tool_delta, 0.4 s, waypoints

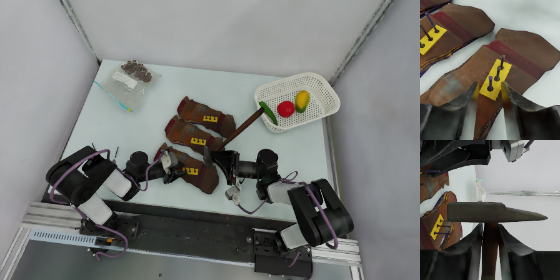R 30 791 343, -99 8 13, -7 -100 3, 20. L -86 905 342, 90 27 33, 35 0 -94, 30. Camera 955, 2 89 46, 100 -2 0

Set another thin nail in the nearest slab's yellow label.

R500500503500500500480 L543494477502515513499
